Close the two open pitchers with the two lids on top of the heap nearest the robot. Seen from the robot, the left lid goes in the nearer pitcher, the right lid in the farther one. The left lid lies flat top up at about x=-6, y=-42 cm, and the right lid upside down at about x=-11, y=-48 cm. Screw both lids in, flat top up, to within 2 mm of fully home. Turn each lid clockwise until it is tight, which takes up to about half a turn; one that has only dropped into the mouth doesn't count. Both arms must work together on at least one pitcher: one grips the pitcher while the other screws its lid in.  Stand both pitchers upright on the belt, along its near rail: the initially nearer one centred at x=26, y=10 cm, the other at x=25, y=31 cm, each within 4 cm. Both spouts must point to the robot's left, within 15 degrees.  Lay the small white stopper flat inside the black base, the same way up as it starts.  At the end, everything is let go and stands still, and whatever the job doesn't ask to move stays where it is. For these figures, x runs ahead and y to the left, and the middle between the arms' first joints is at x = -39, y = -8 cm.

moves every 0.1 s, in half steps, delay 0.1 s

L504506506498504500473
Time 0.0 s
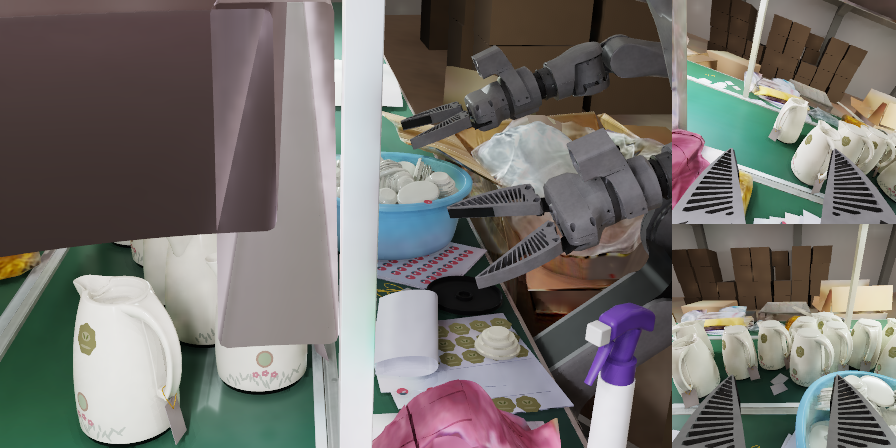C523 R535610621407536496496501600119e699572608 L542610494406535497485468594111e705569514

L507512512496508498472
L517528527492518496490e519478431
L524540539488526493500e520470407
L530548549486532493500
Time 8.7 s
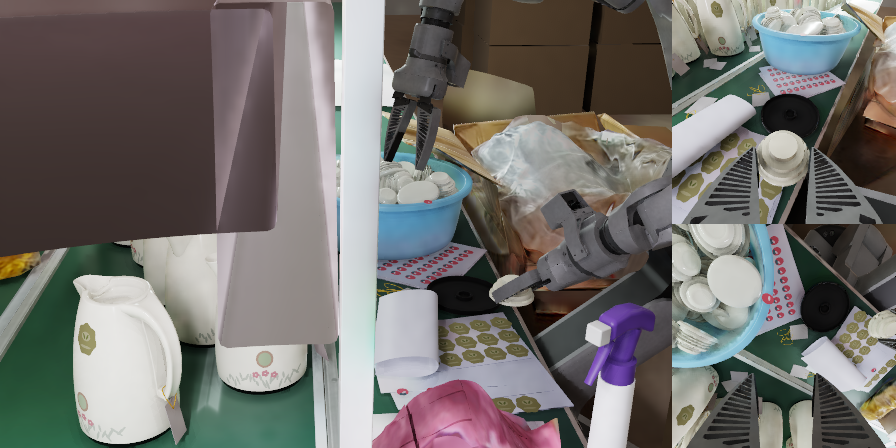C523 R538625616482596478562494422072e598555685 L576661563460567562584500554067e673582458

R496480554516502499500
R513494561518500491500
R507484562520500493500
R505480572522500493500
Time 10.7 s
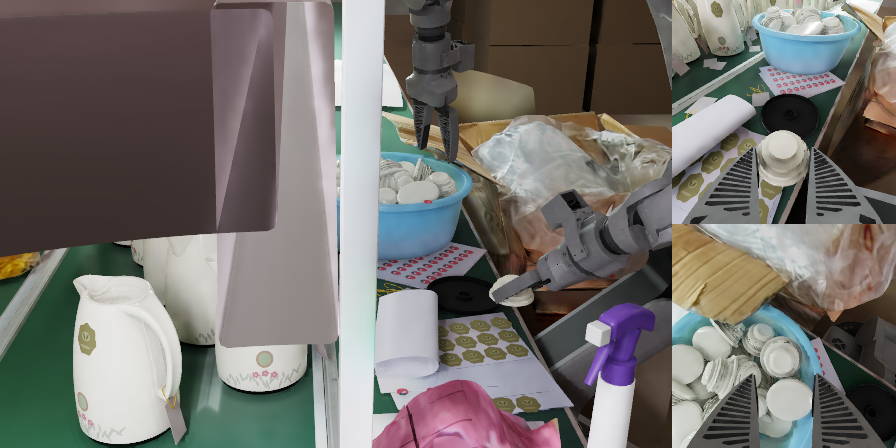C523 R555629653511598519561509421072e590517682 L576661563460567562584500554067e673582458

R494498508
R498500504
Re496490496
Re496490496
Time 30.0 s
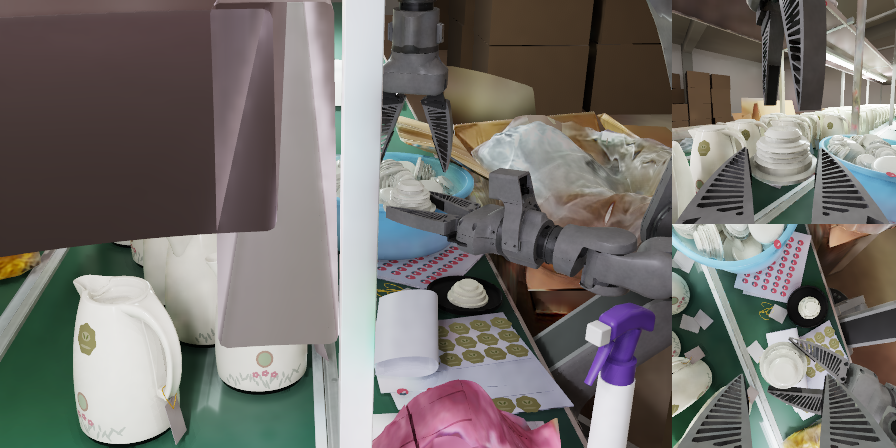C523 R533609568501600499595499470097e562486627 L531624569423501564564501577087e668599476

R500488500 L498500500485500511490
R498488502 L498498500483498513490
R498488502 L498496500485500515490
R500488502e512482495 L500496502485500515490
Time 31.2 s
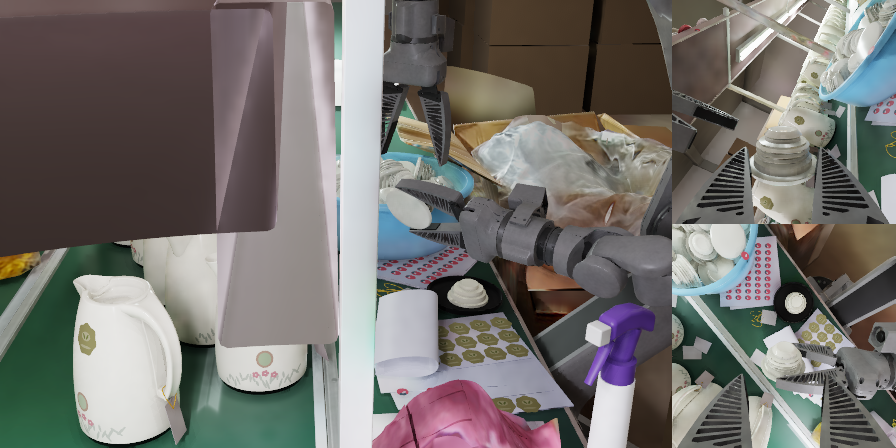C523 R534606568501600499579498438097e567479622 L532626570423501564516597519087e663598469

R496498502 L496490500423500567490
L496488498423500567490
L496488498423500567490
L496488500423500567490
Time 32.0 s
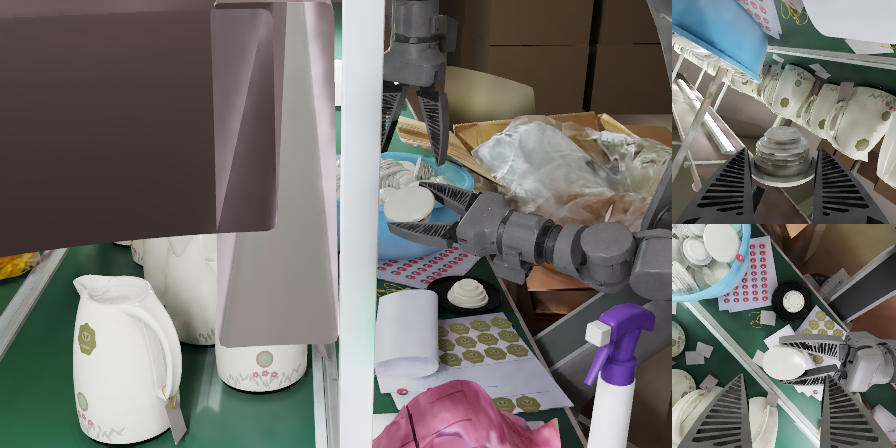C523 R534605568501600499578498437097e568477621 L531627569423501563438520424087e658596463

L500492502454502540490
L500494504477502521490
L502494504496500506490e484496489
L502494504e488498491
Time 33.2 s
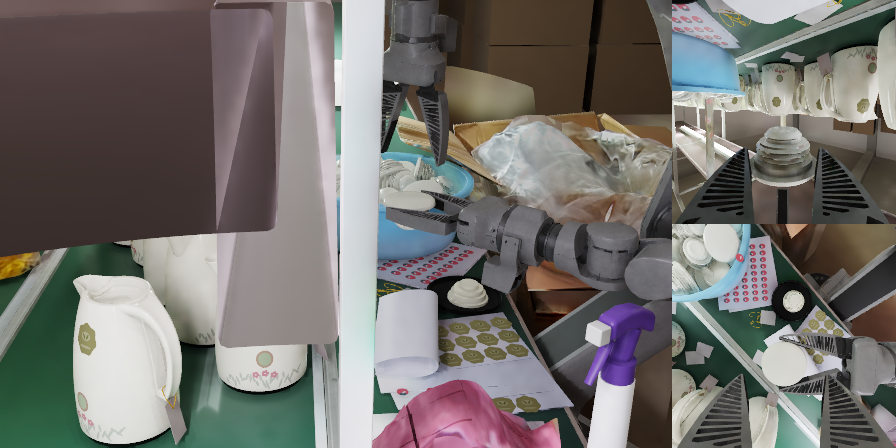C523 R534605568501600499577498437097e568478621 L531627569423500564436500423087e654595460

hold
R500514498
R500528498
R502552498 Le479494485
R504564498 Le473492481
R506552498 L496498496
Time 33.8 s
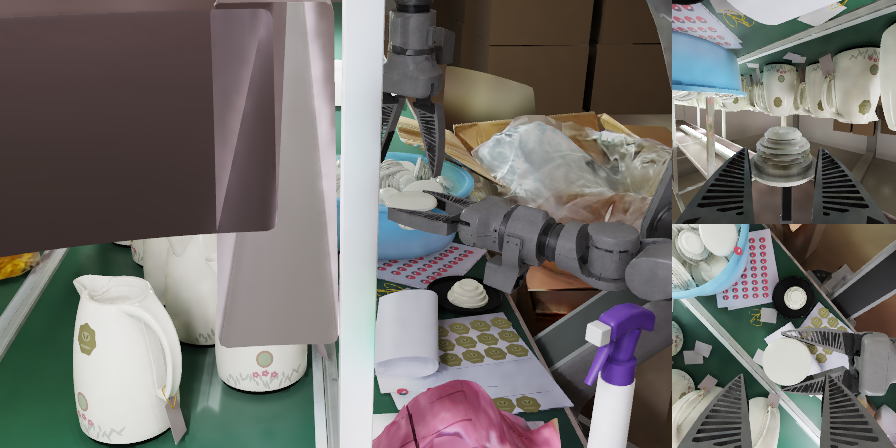C523 R532614568500600498577499436097e566481620 L531627569423500564436500423087e653594459

R508542498
R506540498
R506536500e480526503 Le471490481
R506526500e484522505 Le467490479
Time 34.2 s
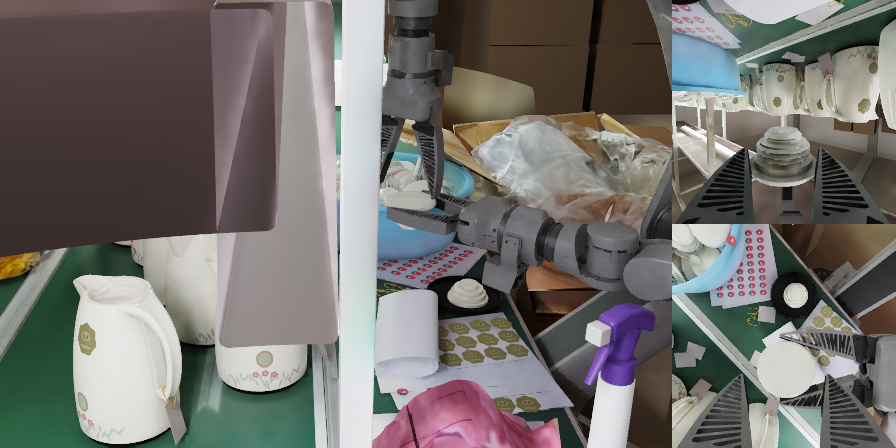C523 R532620568500600499577499436097e563484619 L532627570423500563437501423087e651594458

R506522496 L496498498
R504520496
R504518498
R504516500 Le475492485
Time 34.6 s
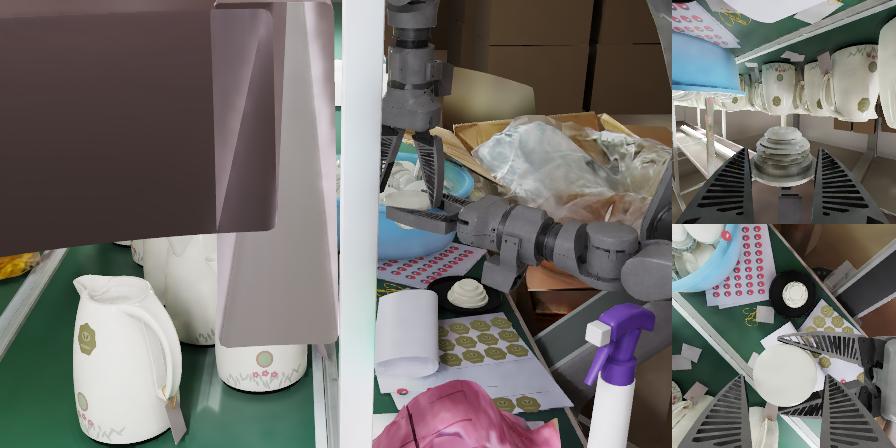C523 R533623567501600498577498436097e561487620 L531627570423500564436500423087e648593456

R504514502 Le473490485
R502514502 L498498498
R502514502
R502514502
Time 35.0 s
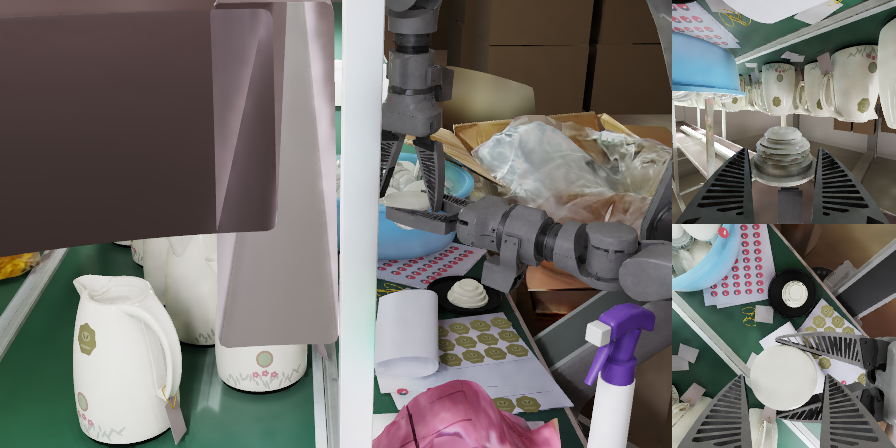C523 R533625567501600498577498436097e560487620 L531626569423500564436500423087e646592454

R502510502
R502506504 Le484494491
R502506504500498498463 Le484496493
R502506502500498498463
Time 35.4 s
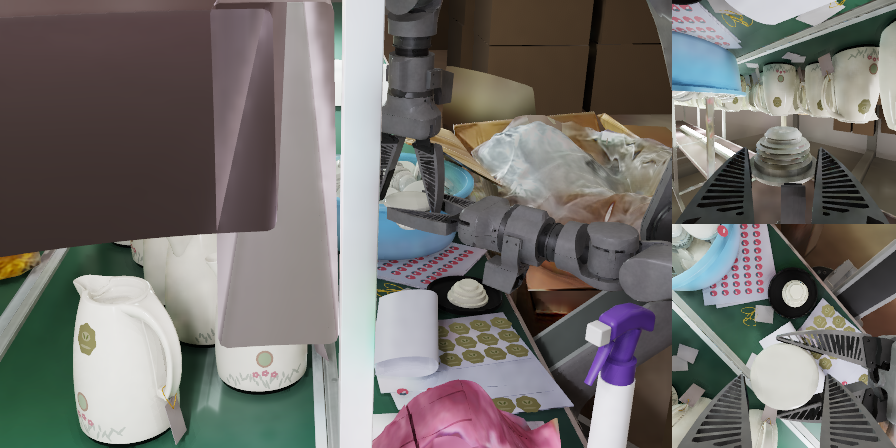C523 R532626567501600498577498436084e560488619 L531627569423500564436500423087e645592454

R504504502502498500477
R504504502502498500477
R504502502500498500477
hold
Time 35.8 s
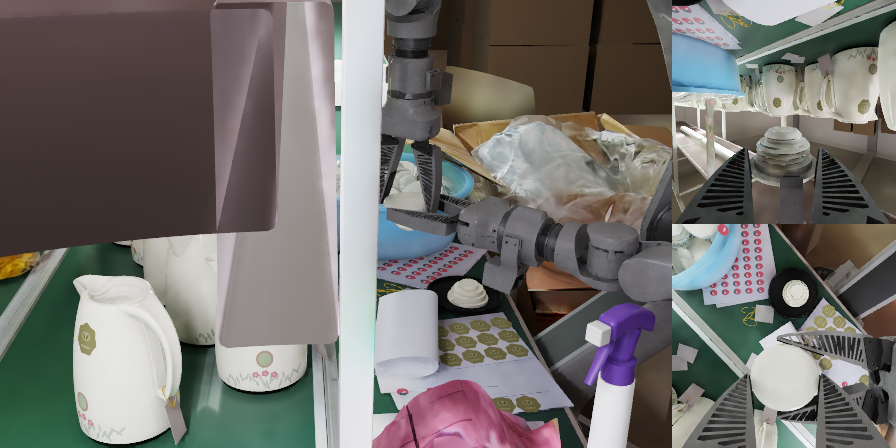C523 R533626567501600498577498437084e560488619 L531627569423501564436500423087e644591454

hold
L498496498
hold
hold
L498498500500500502523
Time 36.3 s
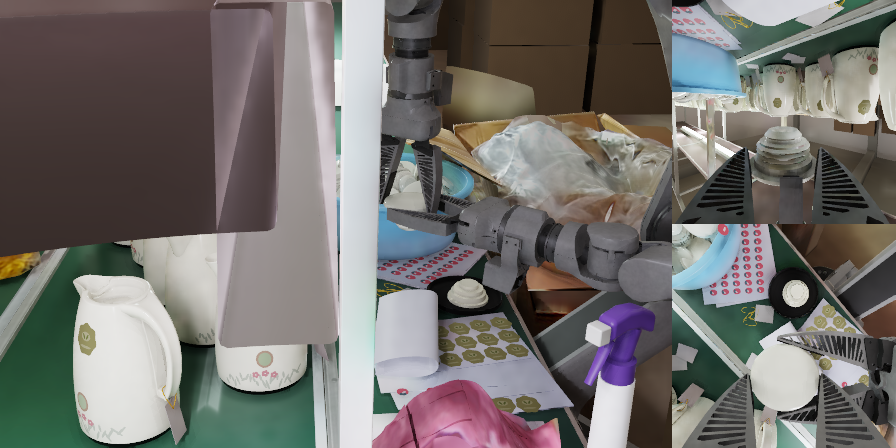C523 R533626567501600498577498437084e560488620 L531627569423501564436500423087e644591453

L498498500500500502523
L500498500500500500519
L502510500
L502510500
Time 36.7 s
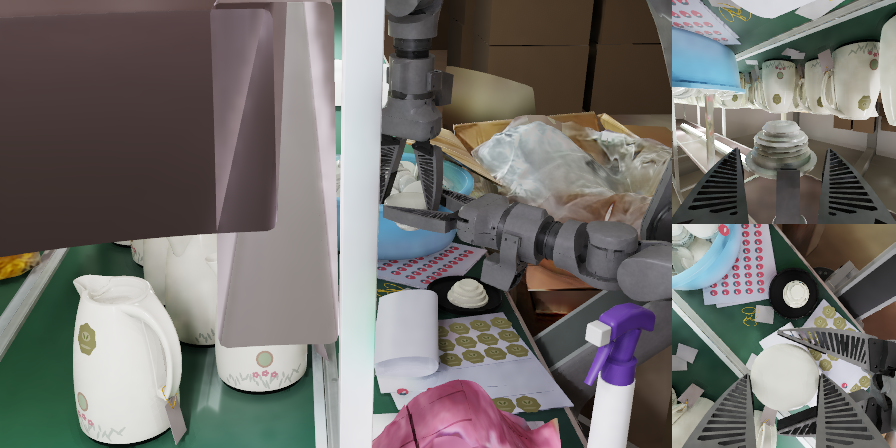C523 R533626567501600498578498437084e560488620 L531625569423499564436500423107e644591453

L502508500
L502506500
L510504492
L519502483
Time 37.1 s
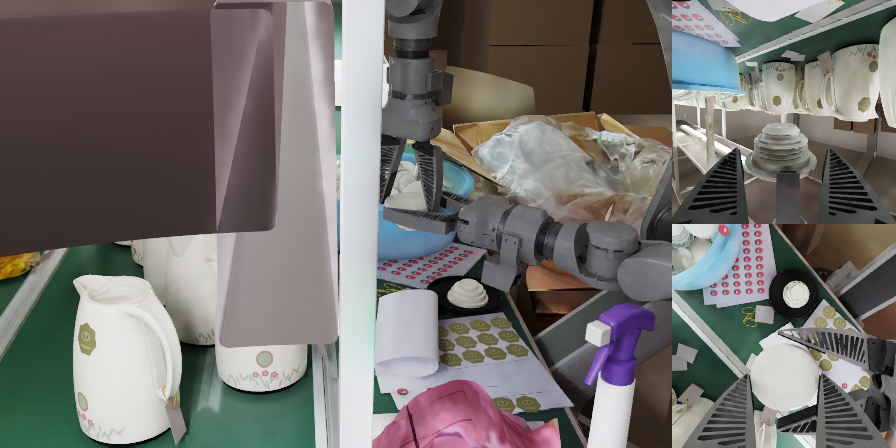C523 R533626568501600498578498437084e560488620 L532627569423501564436500423107e645590452

L537498470
L554498458
L545500470
L541502474e501466476
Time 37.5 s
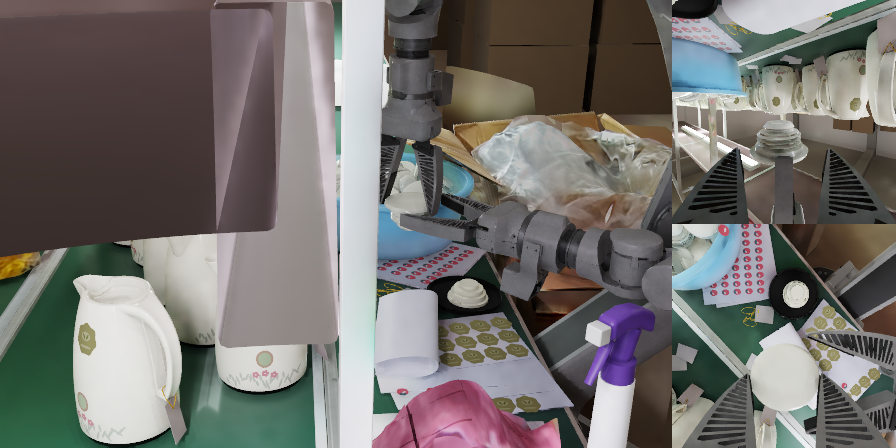C523 R533626567501600498578498437084e560488620 L539627562423501564436500423107e647584448

L544496466e499462474
L539498476
L527500485
R496488500500504500490 L512498493519500485500
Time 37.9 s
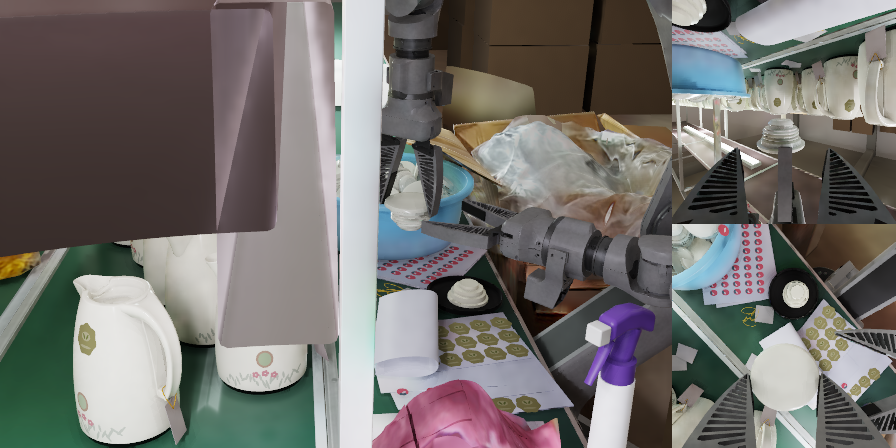C523 R533626567501600498578498437084e561487620 L546627556423501563437503423107e648579445

R494474502500508500490 L504496498537500472500
R488450501502516500490 L504496504552502460500
R484432503502522500490 L500494502560500453500
R482440505502518502490 L500490502550500464500
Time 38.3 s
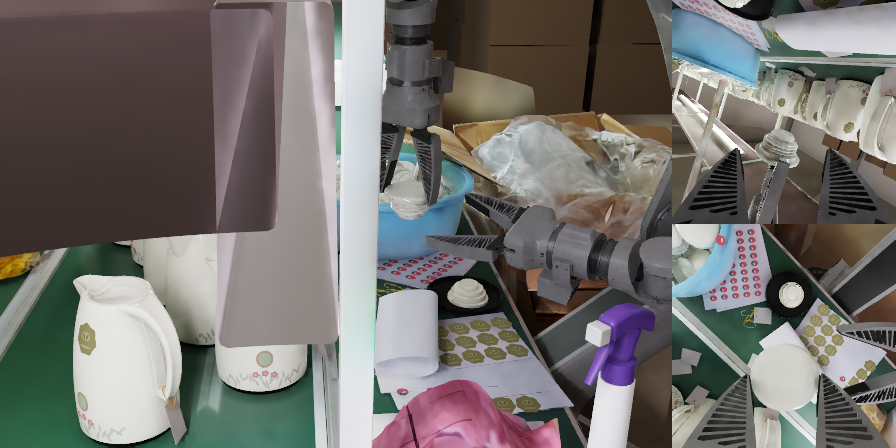C523 R531616567501600498570498429084e563484620 L547627557423501563445549432107e647578444

R482444507502516502490 L502490504556500458500
R484438505502518502490e518478505 L500492502571500443500
R486450505500514502490e514484505 L504492508577502437500
R490468502500508500490 L506494508577502439500
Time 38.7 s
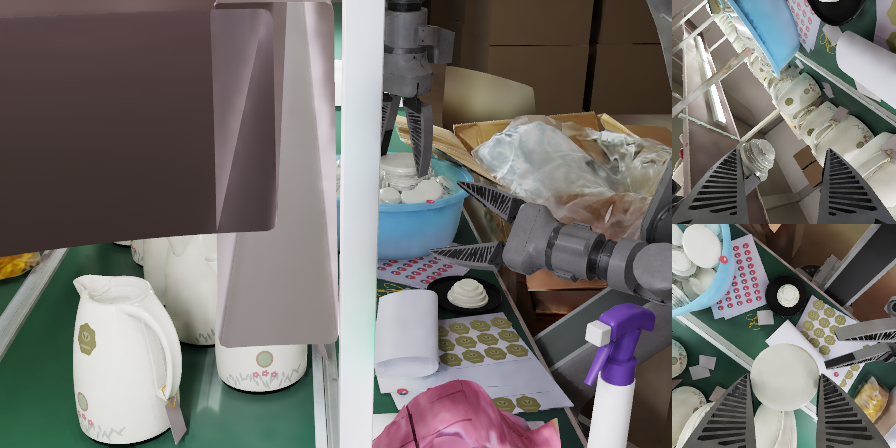C523 R529606568500600498563499422084e566480619 L547627557422501563476592469107e645577443

R496484502 L506494508548502464500
R500494500 L504492506548502462500
L500494502568500445500
L506492508562502451500e500492496
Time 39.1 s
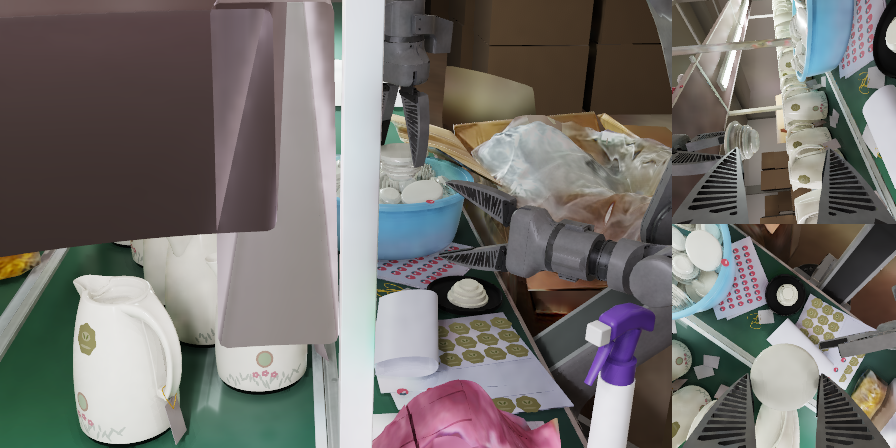C523 R528605568500600499562499422084e567479619 L546626557422501563509599510107e644575442

L506494508550502462500
L502496498529498477460
L493494486510494490460
L480492465511488488460
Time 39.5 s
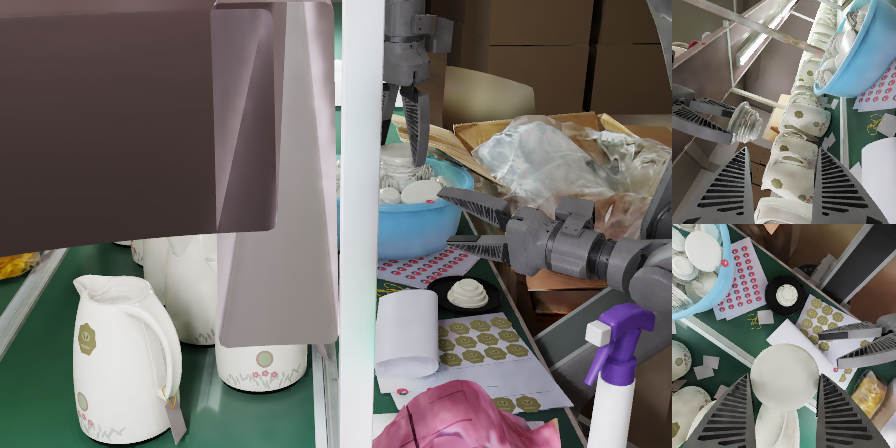C523 R529605568501600499562498421084e567479619 L545624555420501561524592530057e644572441

L470492447515482483470
L469492441517478481481
L471494441517478481500
L482498463511486486500
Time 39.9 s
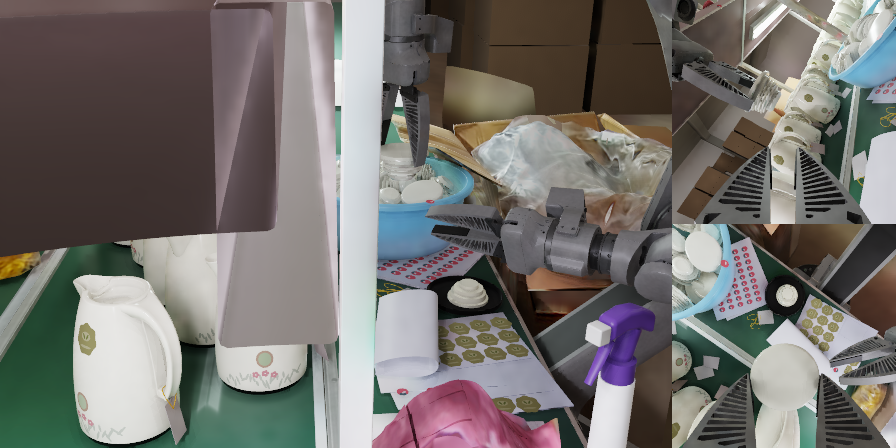C523 R528605568501600499562499421084e567479619 L538622544413505550529585543031e646569439

L482498461511486486500e520488499
L470494445515480483500e526482497
L486500463511486484500
L484500463511486484500
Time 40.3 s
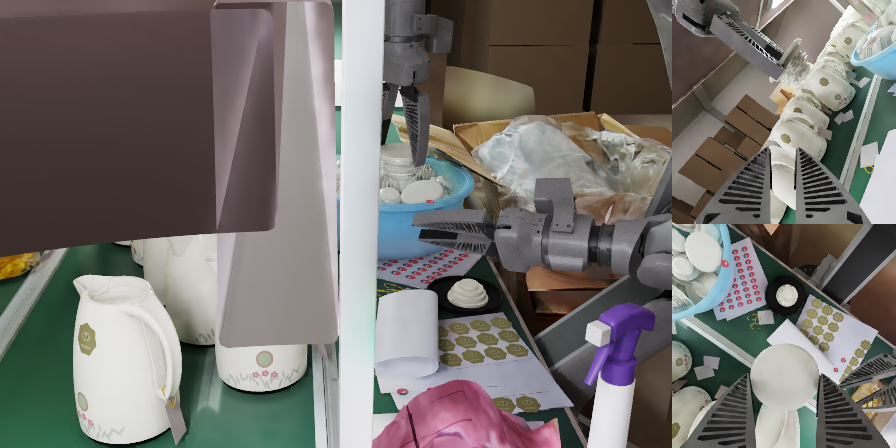C523 R528605568501600499562499421084e567479619 L533621534409511539532578554031e648565438

L472498447515482481500
L484500465511488486500
L486502465511486484500e528498505
L472498447515480481500e538500506
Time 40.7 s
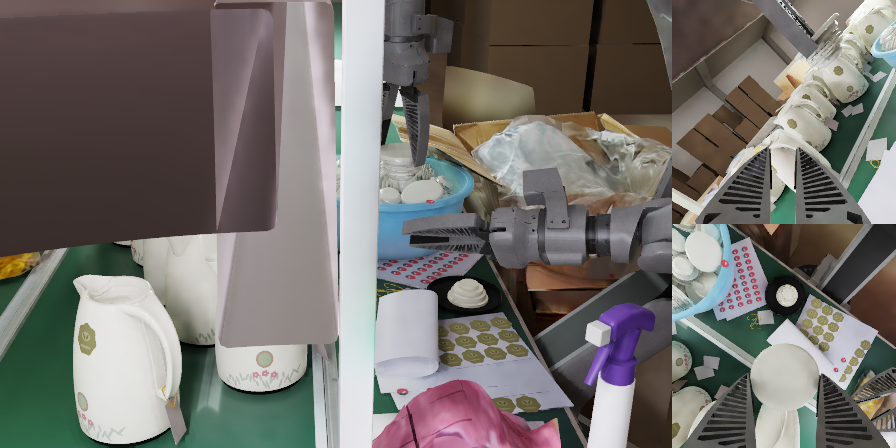C523 R528605568501600499562499421084e567479619 L527620526407517532534570563031e651563438

L484498461511486486500
L482500461511486486500
L472498447515480481500
L480496461511484486500
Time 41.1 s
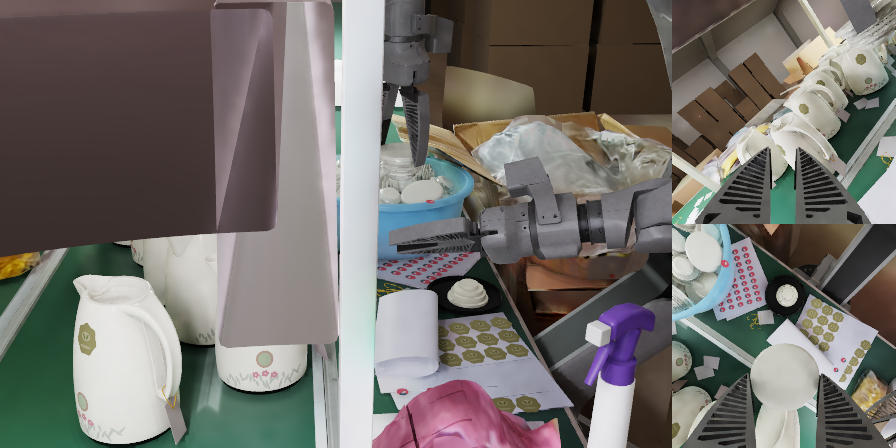C523 R528605568501600499562499421084e567479619 L522619515406526521533559574031e656563439

L480496461513486487500
L470494447517480481500
L478492463511486488500
L472490465511484488500
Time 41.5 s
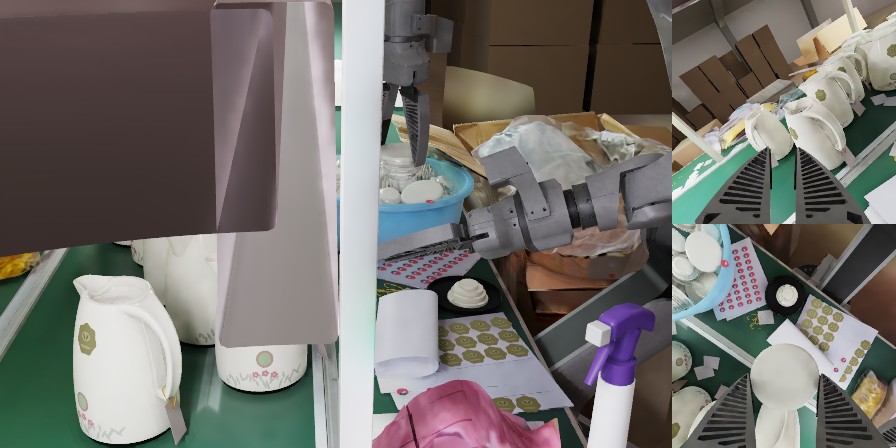C523 R528605568501600499562499421084e567479619 L517618507407533514530550581031e658566441

L462498450517478483500
L469488467510486490500
L463490474510484492500
L451500468515478487500
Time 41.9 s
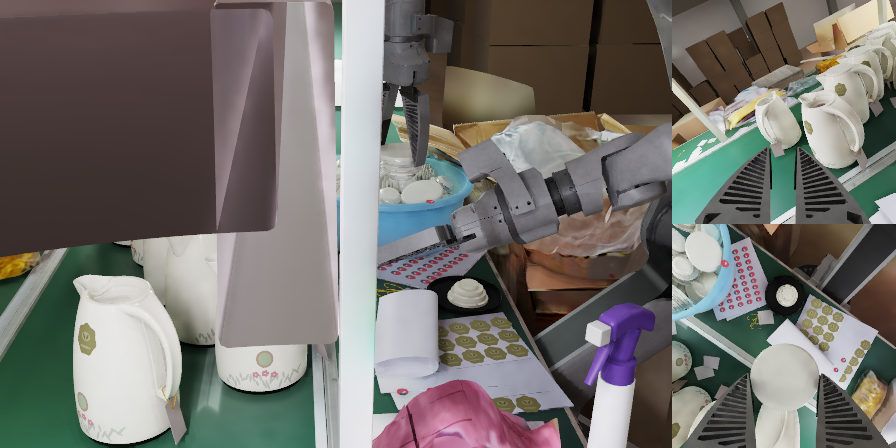C523 R528605568501600499562499421084e567479619 L510620498410544504523537590031e652578446

L433496465517474489500
L427498471519470489500e405606562
L423500483518470491500e393602575
L418500492516472493500
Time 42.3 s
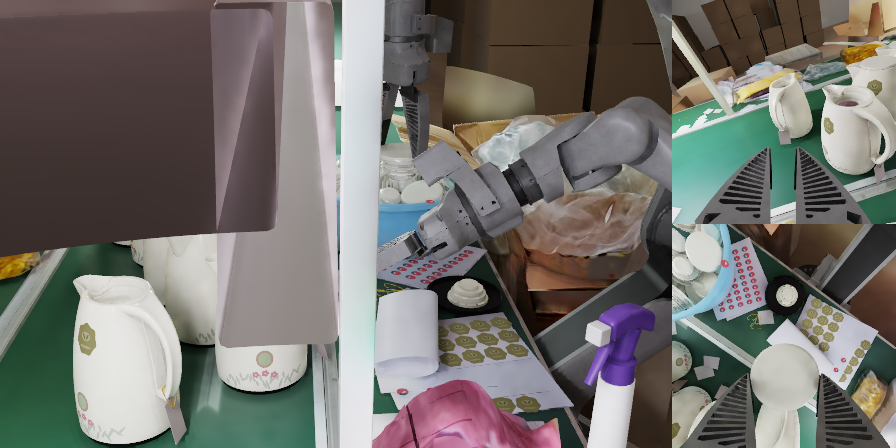C523 R528605568501600499562499421084e567479619 L499622493415552493508525596031e640592454

L444498498512482497500
L448502506512484497500
L440518507512478493500e417534568
L445512512512482497500e429524557
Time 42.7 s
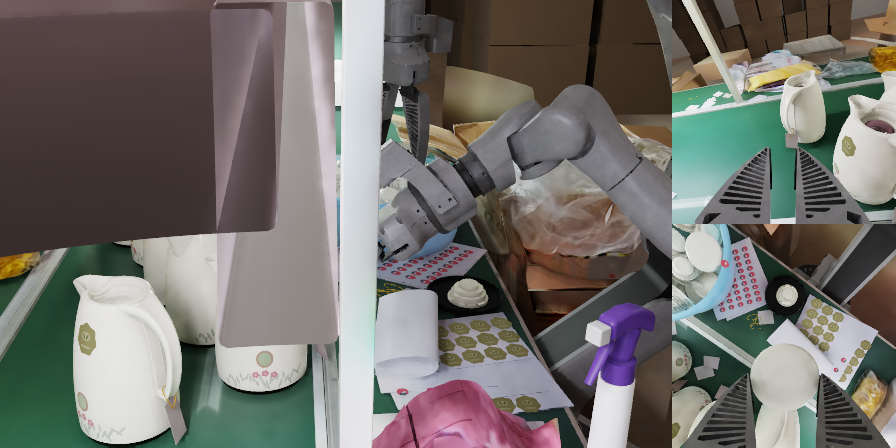C523 R528605568501600499562499421084e567479619 L487625492419557484493517598031e623603468

L444508510512480497500
L436518505514476493500
L445512512512482495500
Re506494494 L452508510510484496500
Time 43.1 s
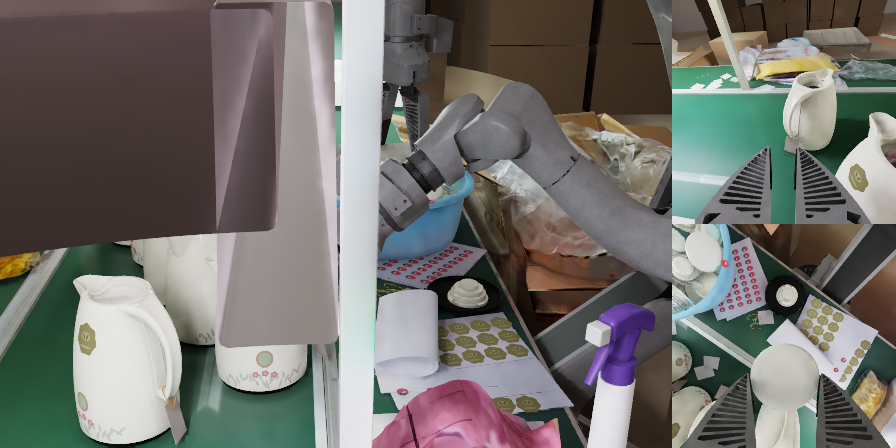C523 R529605568501600499562499421084e567479619 L475629492425562478478509597031e608606483

Re506494494 L452512506510482496500
L454508508510482496500e451496568
L466504506506488498500e465498561
L473504515506494498500
